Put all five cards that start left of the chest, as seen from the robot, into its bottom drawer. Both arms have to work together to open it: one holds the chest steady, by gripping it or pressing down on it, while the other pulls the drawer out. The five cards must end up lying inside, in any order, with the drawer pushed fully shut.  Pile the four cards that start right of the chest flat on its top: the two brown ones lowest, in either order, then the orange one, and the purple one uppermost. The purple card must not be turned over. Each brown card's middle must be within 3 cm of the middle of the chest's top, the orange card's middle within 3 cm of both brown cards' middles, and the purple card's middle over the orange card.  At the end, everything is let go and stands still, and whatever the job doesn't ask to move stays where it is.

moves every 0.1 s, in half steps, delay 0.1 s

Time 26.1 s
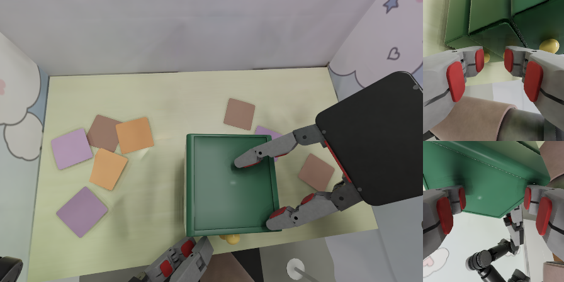C573 R534594253440575472542500409106e617563250 L508627224568550554558419502038e447563226

L500500500500500500506
L500500500500500500505
hold
hold
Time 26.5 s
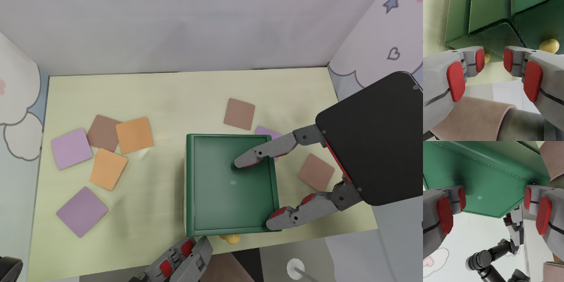C573 R534594253440575472542500409106e617563250 L508627224568550554558419502038e447563226

L500500500500500500507
hold
R500502500
L500500500500500500505
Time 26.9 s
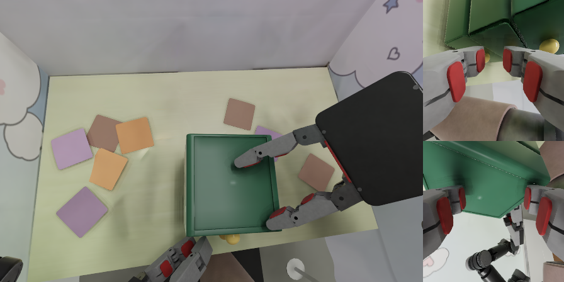C573 R534594253440575472542500409106e617563250 L508627224568550554558419502038e447563226

L500500500500500500506
hold
hold
L500500500500500500506
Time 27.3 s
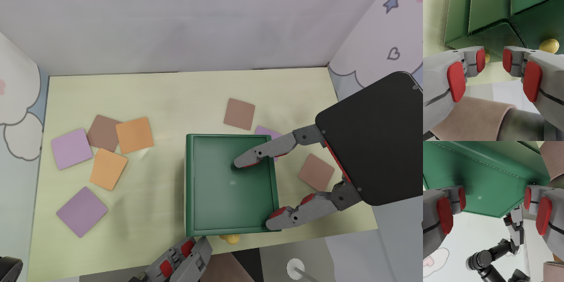C573 R534594253440575472542500409106e617563250 L508627224568550554558419502039e447563226

L500500500500500500505
hold
hold
L500500500500500500506
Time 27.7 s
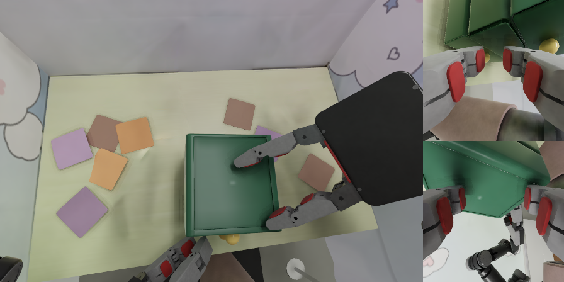C573 R534594253440575472542500409106e617563250 L508627224568550554558419502041e447563226

hold
hold
hold
L500500500500500500507
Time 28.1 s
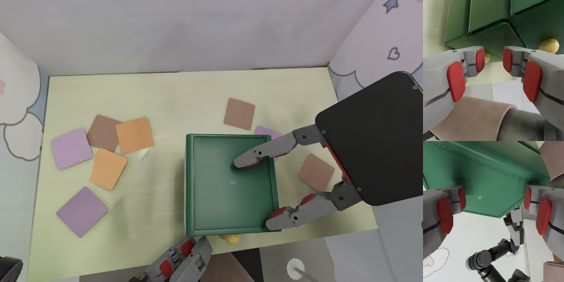C573 R534594253440575472542500409106e617563250 L508627224568550554558419502041e447563226

hold
hold
L500500500500500500506
L500500500500500500505
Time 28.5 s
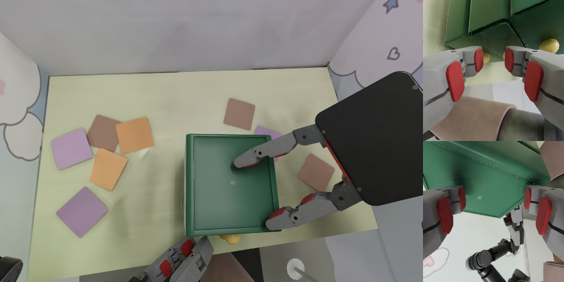C573 R534594253440575472542500409106e617563250 L508627224568550554558419502044e447563226

hold
hold
L500500500500500500507
hold
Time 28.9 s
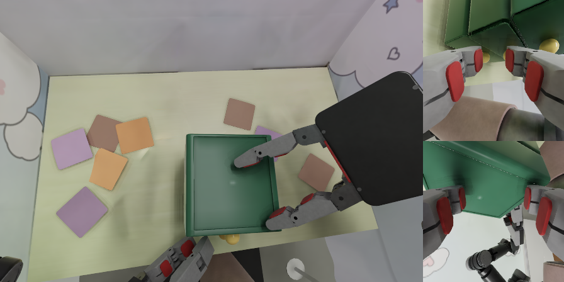C573 R534594253440575472542500409106e617563250 L508627224568550554558419502044e447563226

hold
hold
L500500500500500500506
hold
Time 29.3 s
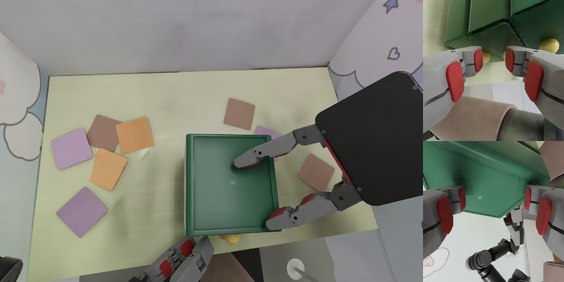C573 R534594253440575472542500409106e617563250 L508627224568550554558419502043e447563226

R502500500
L500500500500500500506
hold
hold
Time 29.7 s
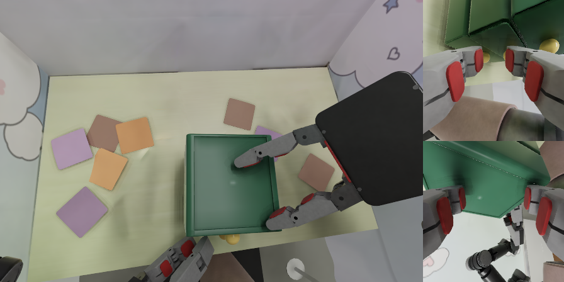C573 R534594253440575472542500409106e617563250 L508627224568550554558419502041e447563226

hold
L500500500500500500508
hold
hold
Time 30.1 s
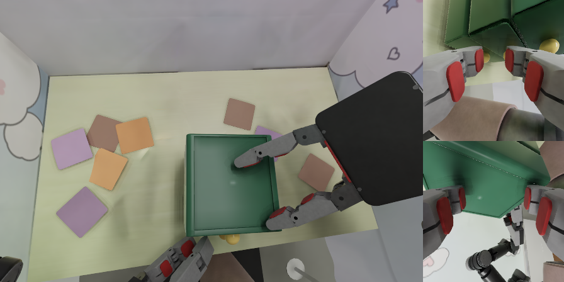C573 R534594253440575472542500409106e617563250 L508627224568550554558419502040e447563226

L500500500500500500505
L500500500500500500505
hold
hold
